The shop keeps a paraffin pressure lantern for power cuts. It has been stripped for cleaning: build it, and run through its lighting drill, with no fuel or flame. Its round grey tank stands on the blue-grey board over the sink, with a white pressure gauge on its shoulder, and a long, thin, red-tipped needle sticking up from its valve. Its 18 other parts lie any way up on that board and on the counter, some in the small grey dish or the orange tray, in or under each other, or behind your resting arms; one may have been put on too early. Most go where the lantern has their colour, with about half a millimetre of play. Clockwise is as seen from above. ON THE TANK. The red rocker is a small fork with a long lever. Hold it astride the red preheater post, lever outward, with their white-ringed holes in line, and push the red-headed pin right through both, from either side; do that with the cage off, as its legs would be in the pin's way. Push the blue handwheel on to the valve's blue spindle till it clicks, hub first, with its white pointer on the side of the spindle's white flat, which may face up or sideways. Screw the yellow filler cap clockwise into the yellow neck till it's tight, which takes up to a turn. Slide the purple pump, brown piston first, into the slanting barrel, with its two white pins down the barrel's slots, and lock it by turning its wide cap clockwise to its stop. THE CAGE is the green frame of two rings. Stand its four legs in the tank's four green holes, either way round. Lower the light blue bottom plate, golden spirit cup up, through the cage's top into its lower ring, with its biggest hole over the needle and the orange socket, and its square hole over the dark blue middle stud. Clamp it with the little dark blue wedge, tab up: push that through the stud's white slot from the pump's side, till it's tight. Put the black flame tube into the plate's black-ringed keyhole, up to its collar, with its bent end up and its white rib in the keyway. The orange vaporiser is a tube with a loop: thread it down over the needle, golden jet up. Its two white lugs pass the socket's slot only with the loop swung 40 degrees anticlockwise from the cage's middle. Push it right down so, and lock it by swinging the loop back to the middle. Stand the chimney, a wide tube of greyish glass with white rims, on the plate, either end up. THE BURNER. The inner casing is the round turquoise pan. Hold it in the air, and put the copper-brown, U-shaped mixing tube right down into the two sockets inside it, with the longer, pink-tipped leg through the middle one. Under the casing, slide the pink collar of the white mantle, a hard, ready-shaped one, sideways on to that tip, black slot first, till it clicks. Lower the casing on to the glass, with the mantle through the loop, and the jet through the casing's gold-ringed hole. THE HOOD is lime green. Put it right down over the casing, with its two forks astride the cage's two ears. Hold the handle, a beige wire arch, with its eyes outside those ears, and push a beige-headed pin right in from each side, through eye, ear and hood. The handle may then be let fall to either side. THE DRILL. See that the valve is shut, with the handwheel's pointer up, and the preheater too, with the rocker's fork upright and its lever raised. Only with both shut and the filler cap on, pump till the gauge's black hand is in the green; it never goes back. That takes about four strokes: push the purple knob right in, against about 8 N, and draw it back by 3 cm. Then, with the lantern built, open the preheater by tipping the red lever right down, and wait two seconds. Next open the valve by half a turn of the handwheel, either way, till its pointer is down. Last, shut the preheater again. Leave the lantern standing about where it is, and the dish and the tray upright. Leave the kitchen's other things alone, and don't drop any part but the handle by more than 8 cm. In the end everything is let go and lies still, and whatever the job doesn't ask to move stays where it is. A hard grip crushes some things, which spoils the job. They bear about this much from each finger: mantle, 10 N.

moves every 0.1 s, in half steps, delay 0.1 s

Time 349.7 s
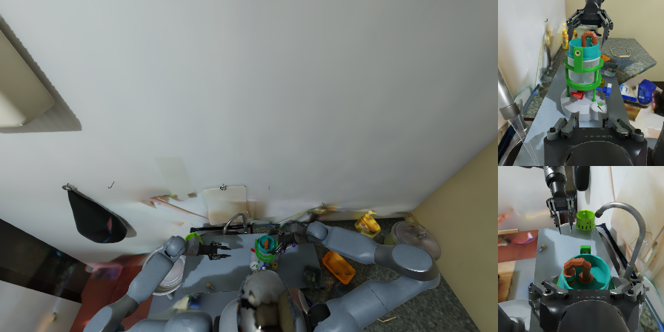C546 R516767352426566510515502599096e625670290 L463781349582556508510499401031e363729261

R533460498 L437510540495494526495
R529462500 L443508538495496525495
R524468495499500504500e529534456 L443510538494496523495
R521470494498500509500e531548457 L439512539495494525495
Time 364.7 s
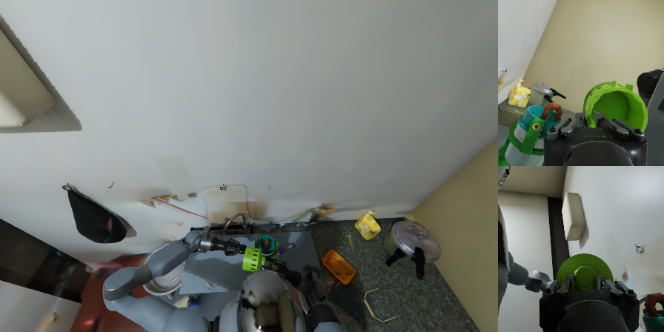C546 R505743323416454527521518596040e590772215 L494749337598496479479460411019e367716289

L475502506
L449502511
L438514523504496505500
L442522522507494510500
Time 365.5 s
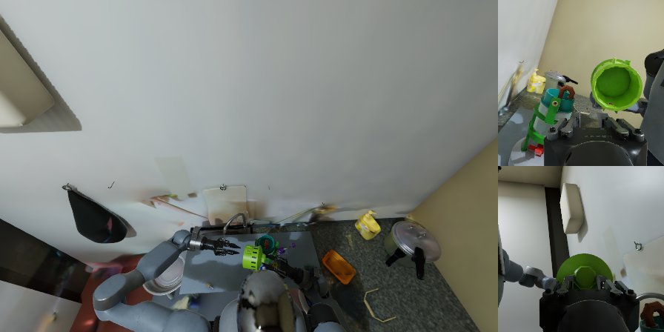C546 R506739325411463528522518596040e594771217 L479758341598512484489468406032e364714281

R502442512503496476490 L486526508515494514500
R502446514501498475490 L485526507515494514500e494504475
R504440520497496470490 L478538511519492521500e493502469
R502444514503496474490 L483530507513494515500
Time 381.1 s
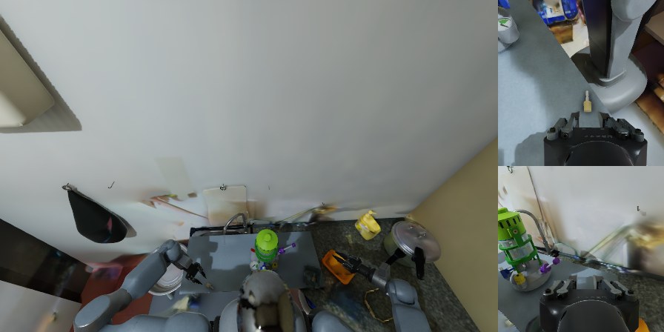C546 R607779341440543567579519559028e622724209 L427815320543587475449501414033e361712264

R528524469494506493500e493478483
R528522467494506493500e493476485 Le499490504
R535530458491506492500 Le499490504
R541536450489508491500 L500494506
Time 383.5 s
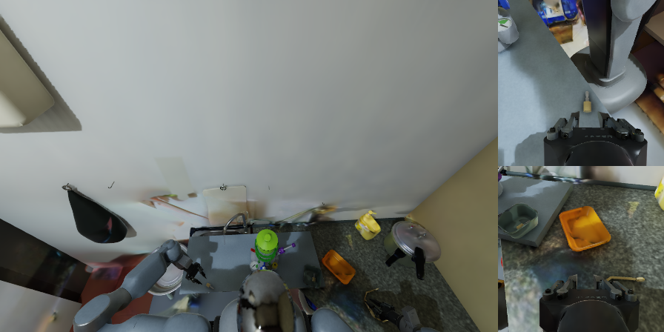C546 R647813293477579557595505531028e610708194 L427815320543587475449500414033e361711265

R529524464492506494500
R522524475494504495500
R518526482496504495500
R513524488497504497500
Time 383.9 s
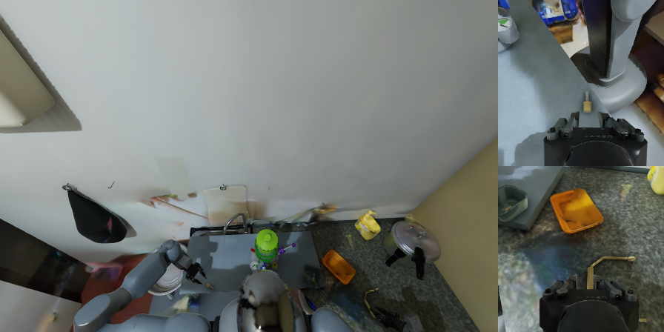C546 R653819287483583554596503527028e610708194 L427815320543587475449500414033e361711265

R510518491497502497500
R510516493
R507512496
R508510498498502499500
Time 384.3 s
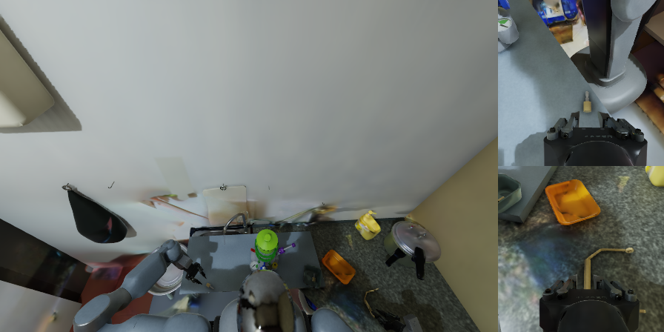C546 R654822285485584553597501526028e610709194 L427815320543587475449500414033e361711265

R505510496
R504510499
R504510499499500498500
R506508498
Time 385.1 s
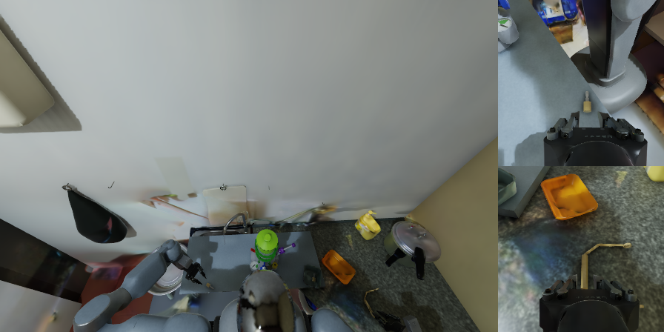C546 R656825284487584552597500525028e611709195 L427815320543587475449500414033e361711265

hold
hold
R497514511495502497500 L507516496
R495524518494504495500 L513528494
R488522522497502497500 L514532485500500500500
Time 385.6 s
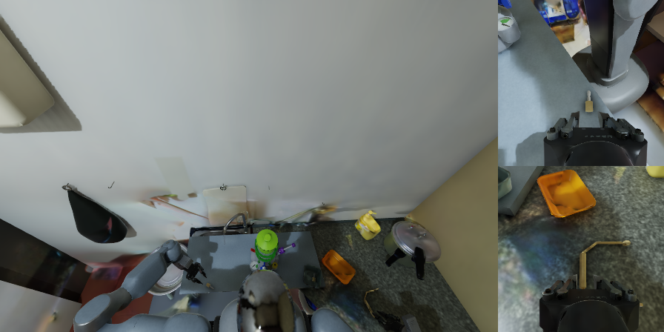C546 R657827284489586550597499523028e612709195 L428817321544587476450501413033e361711265

R493520517 L512528486
R494516514 L511522486
R497514509 L507518489
R499510504 L505512490
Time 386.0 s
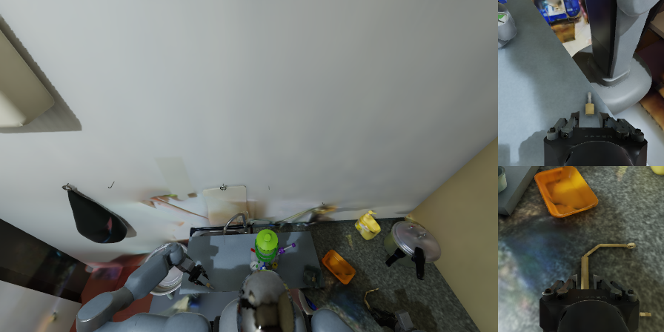C546 R655830287490586550597498523028e613711197 L430821319544587477450502413033e361712266

R499508504 L503512491
R500508506 L506514492
R500510506 L506514492
R500510506 L504514493
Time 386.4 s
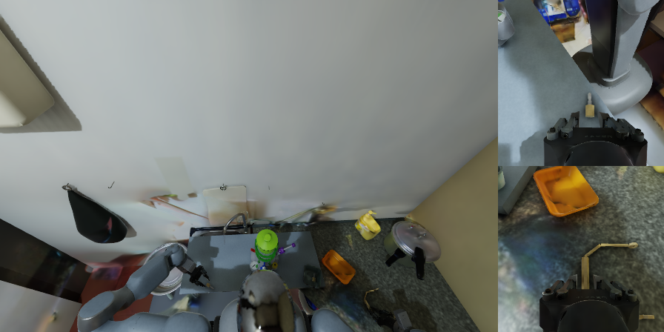C546 R655832288490586550597498523028e614712198 L431823319544587477450502413033e361712267

R499510504 L504514493
R499506504 L502512491
R501504502498500499472 L500508494498500501473
R501502502499500498472 L498506494498500501473
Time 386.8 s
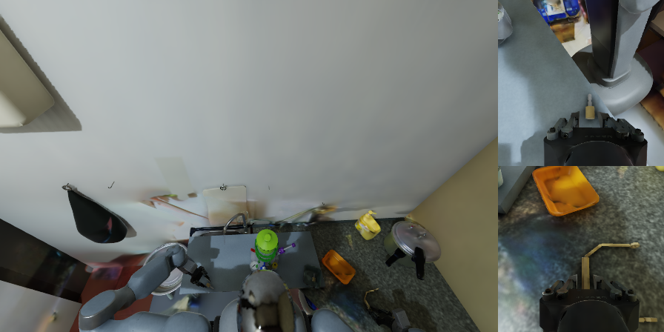C546 R655834289490587549597498522023e614713198 L432824318544587477450502413029e361712268

R499500502500500500482 L499504496500502500481
R498500501500500500487 L499504496500502500491
R498500501500500500487 L498504494498500501491
R500498500500500500487 L499504496498500501491
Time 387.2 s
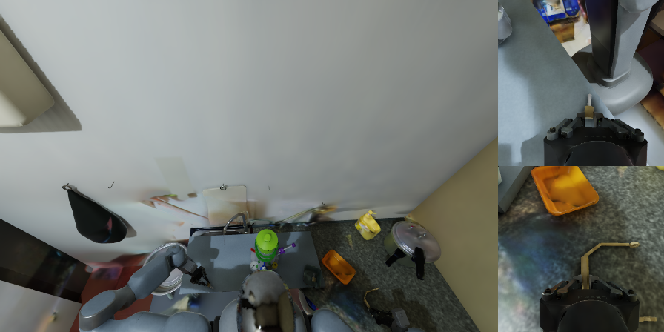C546 R655834289491587549597498522014e614713198 L432824318544587477450502413016e361712267

R500500500 L499504496
L499504496
L499504496
L499504496
L499504496
L499504496
L499504496
L499504496
L499504496
L499504496
L499504496
L499504496
L499504496
R498470501 L501476498
R494440502 L504448499
R460426514497488505490 L531428526502494499490
R425428522494478508490 L556428546504488499490
R407428532494474508490 L569428555503488497490
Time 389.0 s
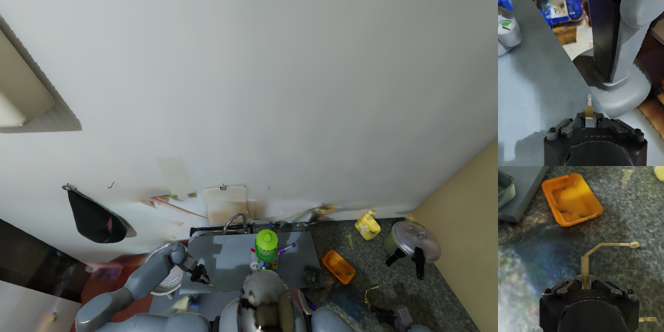C546 R650823290487587547596500527014e613707196 L435815320545587477454500411016e361711267

R403428531494474508490 L571428556502488499490
R402428529495472510490 L572428558502488499490
R402428529495472510490e509450516 L573426555502488499490
R404428529494474508490e510452520 L569428555502486499490e512508547
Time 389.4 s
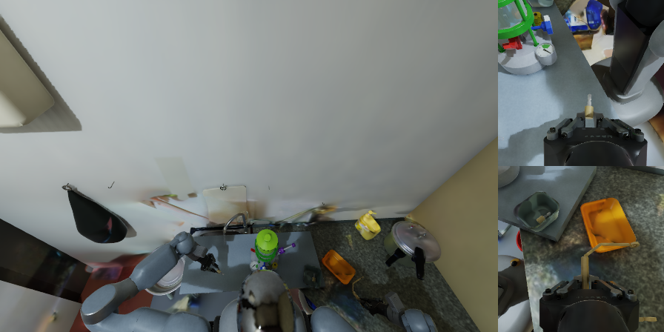C546 R629806297472588538589509546014e613697198 L451800332547586482465500406016e363711276

R402430527492472509490 L571428556502486499490e515510550
R402430527492472509490 L571434550499486498490
R402428529494474508490 L571434550499488498490
R404428529494474508490 L568428561502486499490
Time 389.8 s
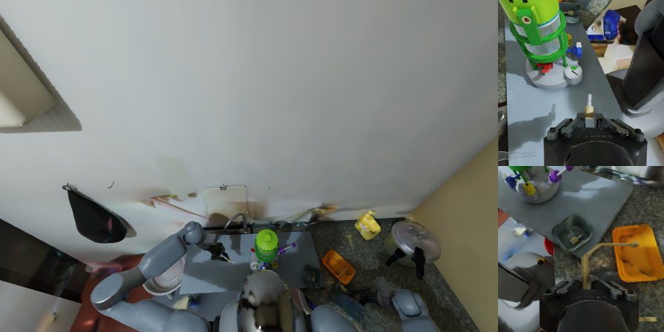C546 R612793301462588528579516559014e616691202 L464788341549586486474499403016e366712286

R404430529494472508490e527472542 L569426563504484499490
R404430529494472508490e532468551 L568428561504484499490
R404432522492472509490 L568428559502486499490
R420442520494476508490 L555444544502490499490
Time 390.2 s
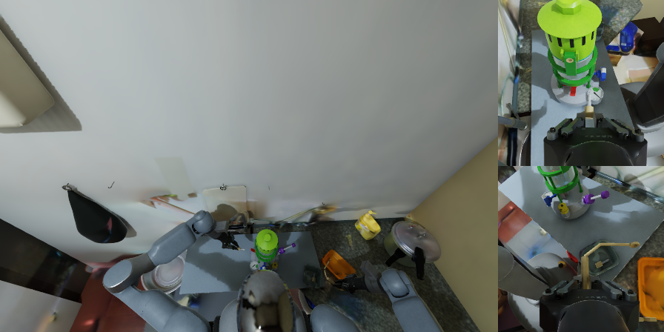C546 R593779307452586516566524571014e620686209 L478774352551586491486499401016e372710298

R435452520495482506490e523476547 L541462532504492499490
R443456517495484506490e519466551 L536472523502494499490
R461474508497488503490 L528476517e517466522
R461472510497488503490 L510488512
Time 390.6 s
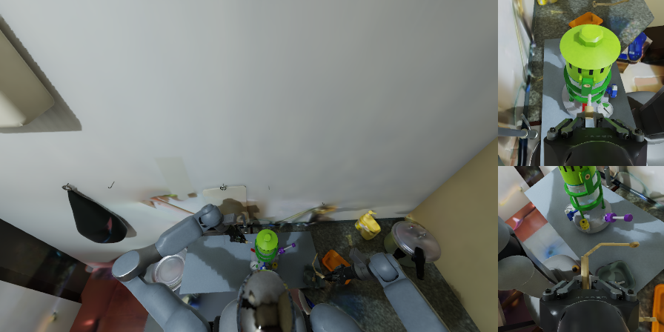C546 R580769311447585507556528578014e625683218 L488767357552585494491499400016e376707306

R450462513495486506490e519480549 L498496507
R441456518496482507490e520474559 L499496504
R461474510497488503490 L501494504e501466498
R459472510497488503490 L499494504e501458498
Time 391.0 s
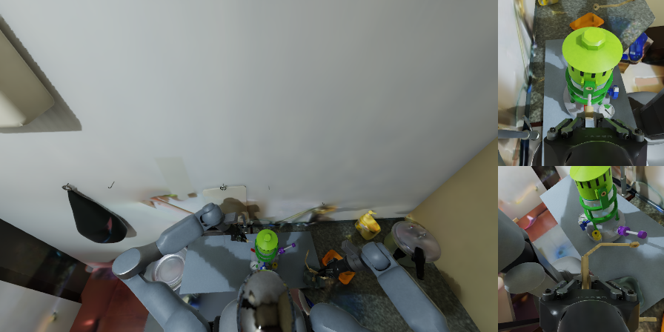C546 R570762313444583500547532582014e629680227 L488767357552585494491499400016e377704307

R450462513495486506490e518494553 L498494507
R443456517496484507490e520492565
R464472511497488503490
R460470512497488503490 Le503460497
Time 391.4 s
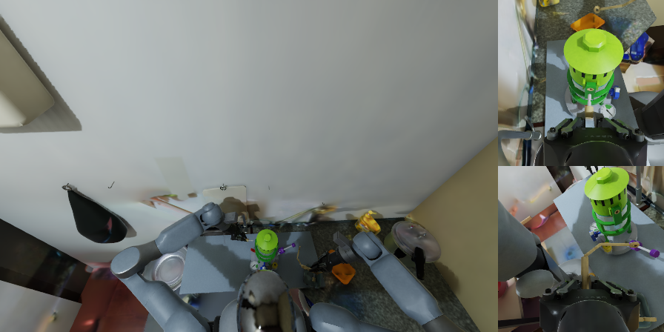C546 R561754316442581492538536585014e632679237 L488766358551586495491500400016e377700307

R450462515495486506490e504470561 Le505454496
R444456517495484506490 L495498504
R464474513497490503490
R462472512497490505490e492468550
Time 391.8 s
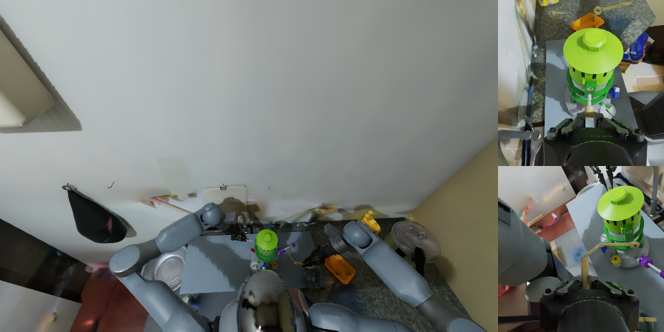C546 R551746319441579484528539588014e633675251 L488766358551586495491500400016e378695306

R450462513495486506490e485458563 Le505458496
R447458518495484504490 Le507454496
R464472511495490504490
R464472513497490503490e461432543
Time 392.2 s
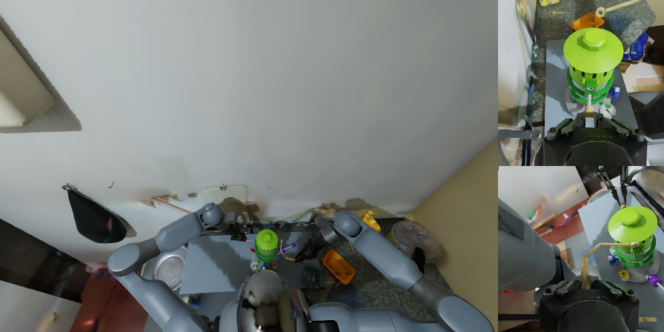C546 R541739321440576476519542589014e629666262 L488766358551586495491500400016e379690306

R452462514495486506490e441408553
R448460520497484503490 Le510460497
R465474515497490503490 Le511454497
R458482513495492504490e441440547
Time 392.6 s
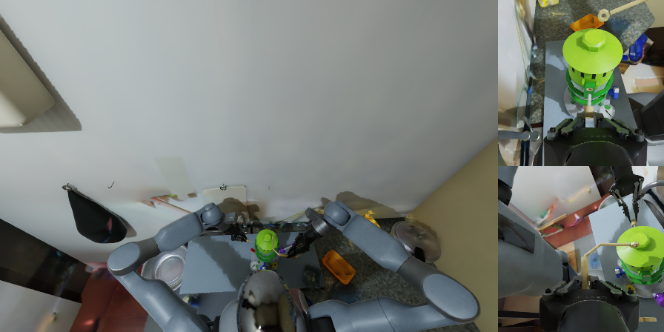C546 R532732323440574469510545589014e621654271 L488766358552585495491499400016e379688306

R439482514489490503490e418428562
R439488514489488499490
R446516508487496498490 Le511464497
R452538502484502496490e439474560 Le514460498
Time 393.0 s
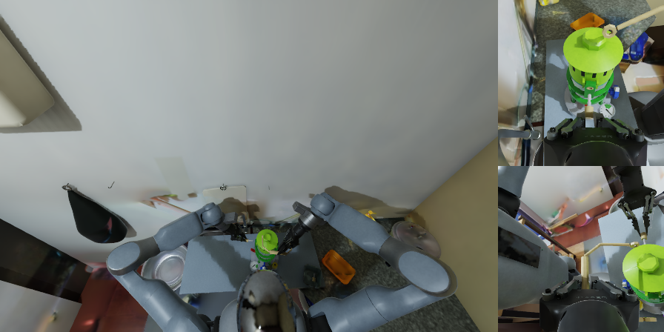C546 R521730325441571461504551586014e608644283 L488766358552586495491499400016e380686305

R463544496484502494490e437474554
R483526499490500495490
R487520500493502498490
R484522501493504498490 Le512468498
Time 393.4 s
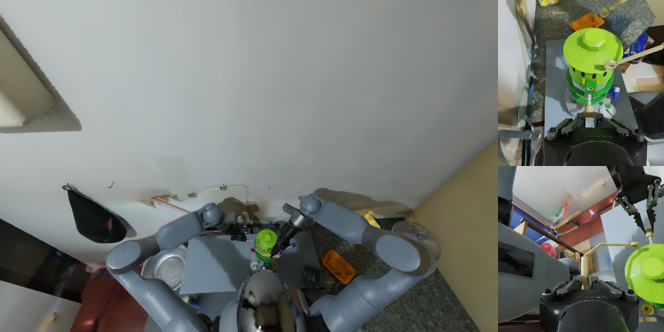C546 R514737325443569455507558581014e598640292 L488766358551586495491500400016e381681305

R484524496493504496490e463488522 Le514464498
R486520496493502498490e460484518
R491518498
R494514500496502499490
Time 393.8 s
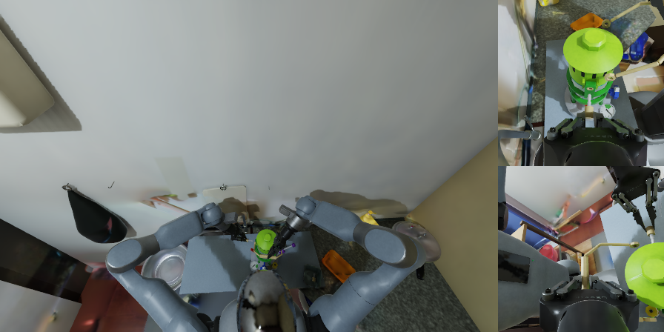C546 R512741325444568453509561578014e593639296 L488766358551586495491500400016e382678305

R493510498 Le512472498
R494510500498502499490e478492509 Le514468498
R493508498e475490507
R496508499498500499490
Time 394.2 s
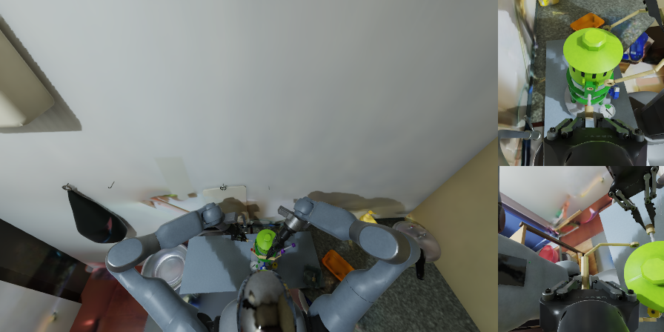C546 R510743324444568453511563577014e590638298 L488766358551586495491500400016e384675305

R496508499496502499490
R496504501
Le508482500
Le508484500
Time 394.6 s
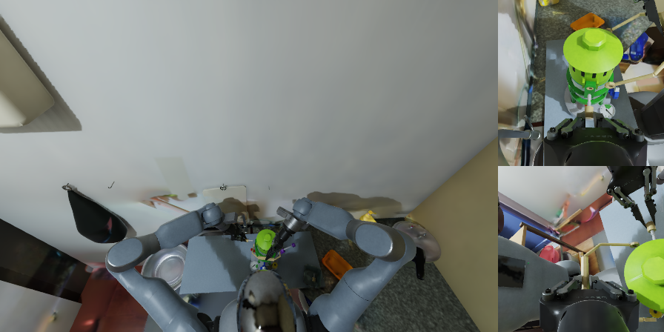C546 R510744324444567452512564576014e588638299 L488766358552586495491500400015e384675305

hold
hold
hold
hold
hold
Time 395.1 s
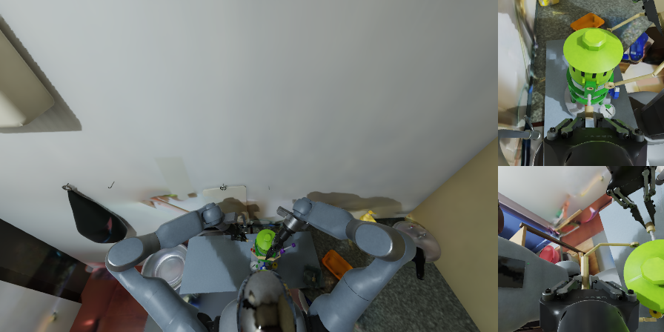C546 R510744324444567452512564576014e588638299 L488766358551586495491500400015e385673305

hold
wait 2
R502508508 L500498500500502500490
R503514516 L500498500499504502490
R504518520
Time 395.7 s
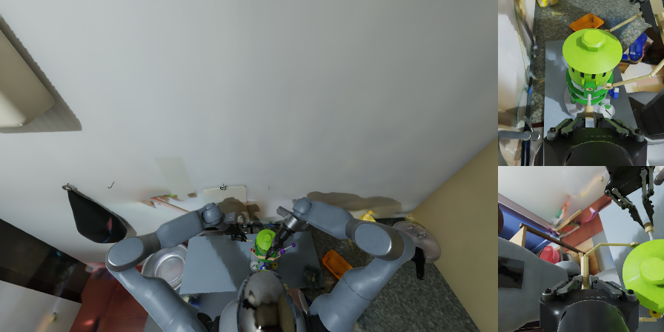C546 R510745325444567452512564576014e588639300 L488766358551586494490499400015e385673305

R504518522 L499498504
R504516520501500502490
R503514518 Le508484500
R502512514 Le510482499
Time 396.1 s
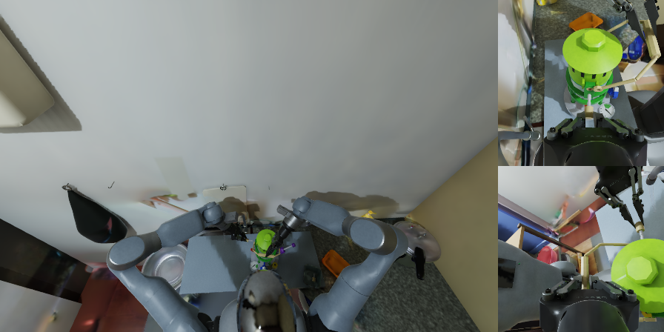C546 R510748329443567452512565575014e587641304 L488766358551586494490499401015e386672305

R502506508
R502504506
R500506508
R500508508
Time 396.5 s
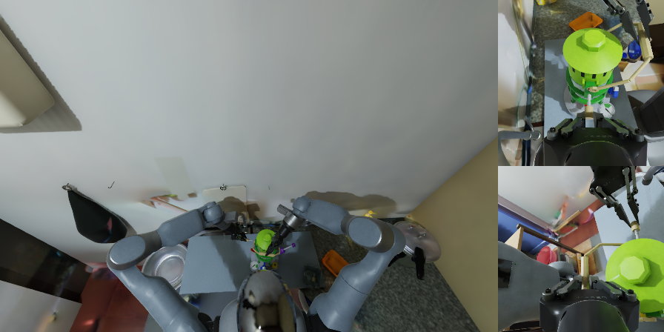C546 R511750331443567452512565575014e587642306 L488766358550586494489499401015e387670305

R502506508
R502506508501500502490
R502504506 Le508484498
R501502504 Le508486498
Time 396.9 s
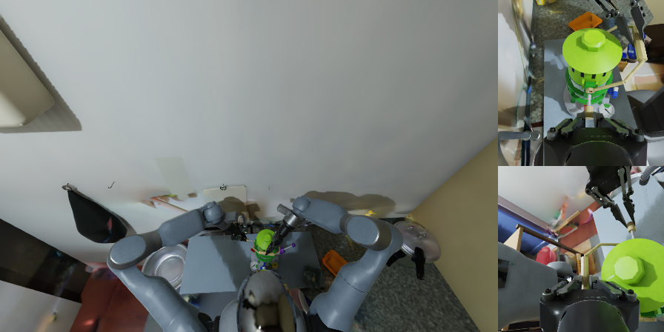C546 R511751332443566452511565575014e587643308 L488766358551586494489499401015e387670305

hold
hold
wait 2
L504500499
R500500500501502502490 L510500499499502498490
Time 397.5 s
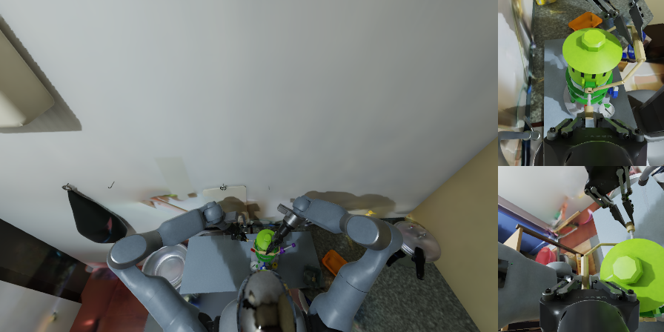C546 R511751333443566452511565575014e587643308 L488766358550586494489499401015e388669305

L513500496
L515500495
L515504495
L519502492
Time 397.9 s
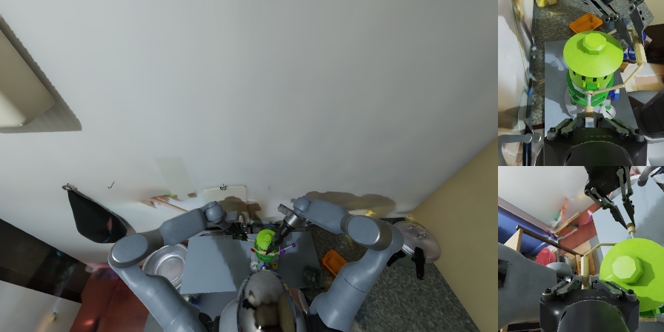C546 R511751333442566452511565575014e588644308 L490765358551586494489499401015e389668306

L522500491
L521500494
L521500494
L519502494
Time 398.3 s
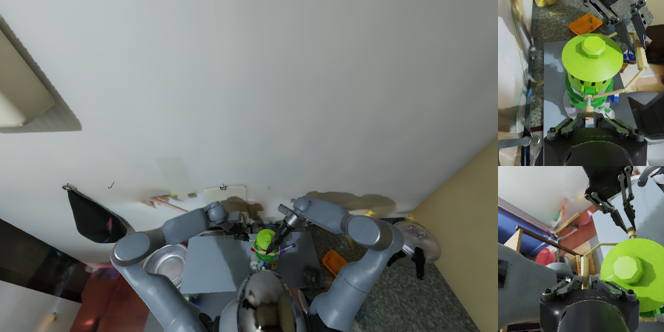C546 R511751333442566452511565575014e588644308 L492766358550586494489499401015e390668307

L513500494e514486504
L513500494e516484504
L511500497
L511500497
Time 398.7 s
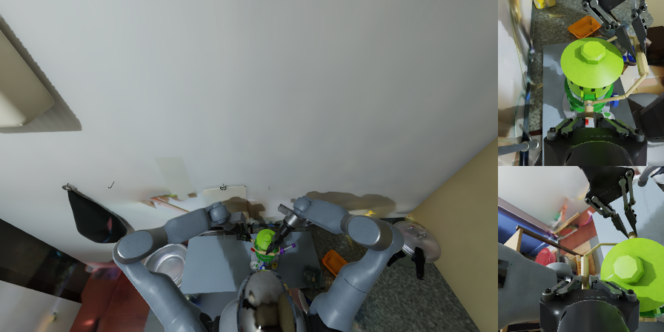C546 R511751333442566452511565575014e588644308 L495766357551586493489499401015e392666308

L507500496
L503500497
L503500497
L503500497
L503500497
L503500497
L503500497
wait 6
L502500499
L500500500
L502500499500500500514
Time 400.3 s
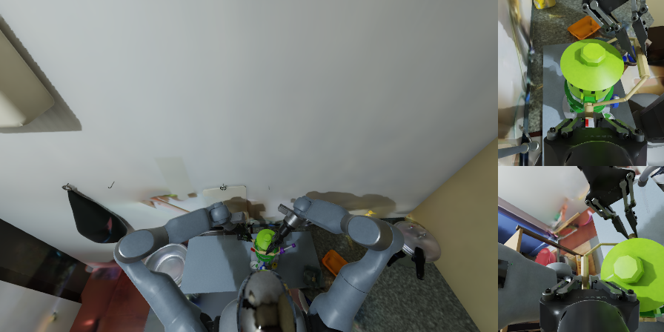C546 R511751333442566452511565575014e588644308 L496766357551586493489499401015e393666309

L502500499500500500509
L500500500500500500506
hold
hold
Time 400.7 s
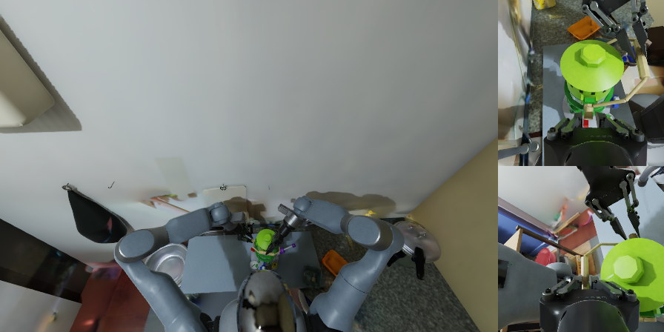C546 R511751333442566452511565575014e588644308 L496766357551586493489499401024e393665308

hold
L486480502
L474458504
L477436501
L485430492504500501500
L504418472506502500500
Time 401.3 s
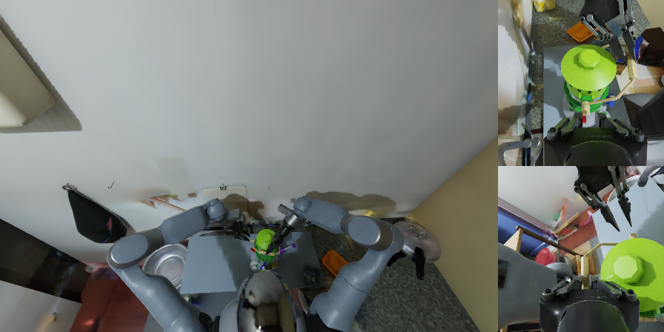C546 R511751333442566452511565575014e588644308 L492757356551586493489499401024e391663303

L517412453508504500500
L528420435511506501500
L532436426511506501500
L526472440508504500500
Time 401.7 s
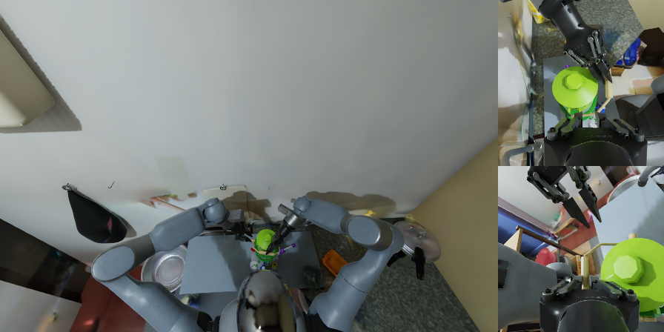C546 R511751333442566452511565575014e588644308 L496741346550586497486504401024e389657294

L518500463504504501500
L513512475e519470486
L513508481502502501500e524462482
L507508488
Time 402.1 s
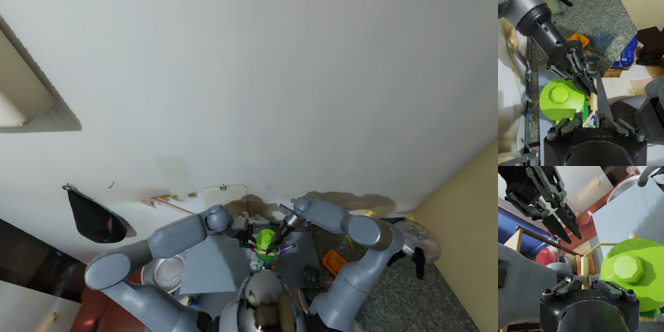C546 R511751333442566452511565575014e588644308 L500739339550586498484507402024e389654290

L505506488
L505504490
L505504490502500499500e518474482
L507504489e521468479
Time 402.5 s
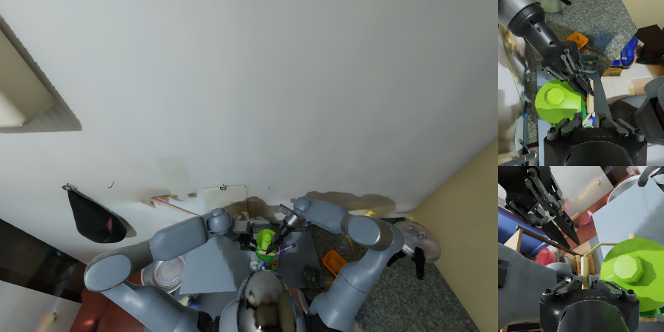C546 R511751333442566452511565575014e588644308 L502740337550586499484508402024e391651289

L502506491
L503504495
hold
Le508490493
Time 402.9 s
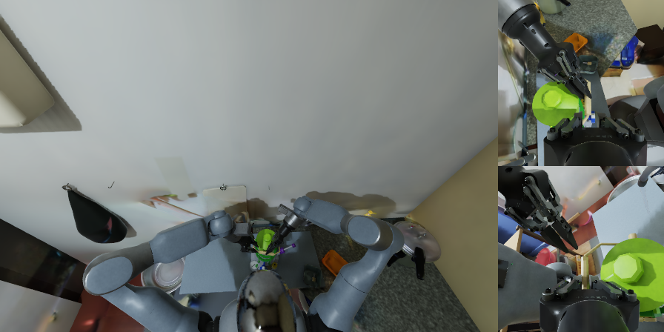C546 R511751333442566452511565575014e588644308 L502741335550586499484509402024e394647287

Le508490491
hold
hold
hold
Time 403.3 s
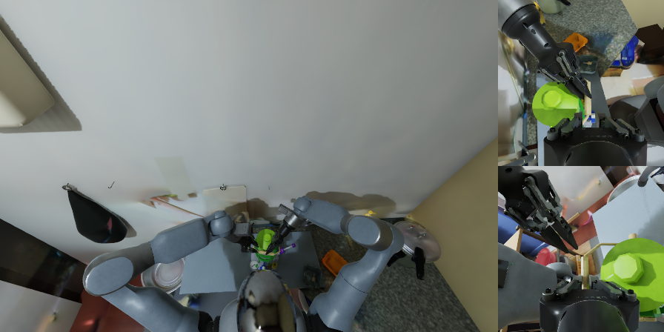C546 R511751333442566452511565575014e588644308 L502741335550586499484509402024e395646287

L508516500502500499500
L515528500
L513532494
L513528494
L511522497e521490515
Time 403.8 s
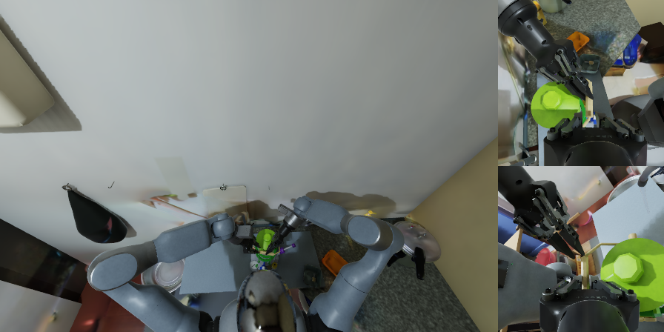C546 R511751333442566452511565575014e588644308 L505746336550586501484510402024e397646289

L509518495e520490511
L502512499
L504508499
L506510498
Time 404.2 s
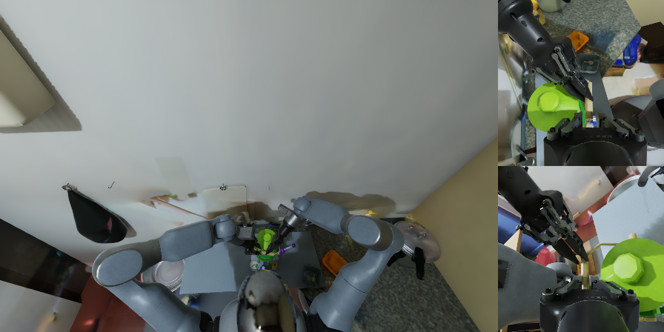C546 R511751333442566452511565575014e588644308 L506748336550586501484510402024e399645291

L508514498
L508514498
L507512496
L505508496498502501476
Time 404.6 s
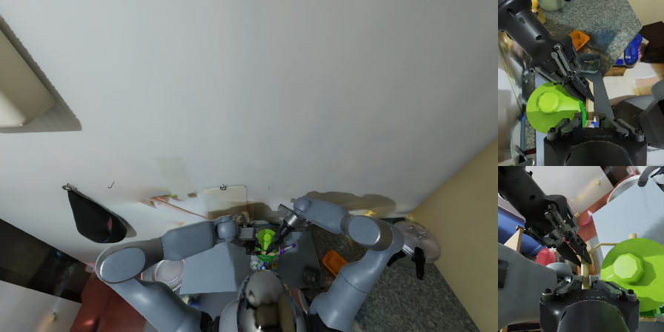C546 R511751333442566452511565575014e588644308 L507750336550586501484510402024e400645292

L503506497498502501476e509494502
L502502499500500500486
L500500500500500500487
L500500500500500500487
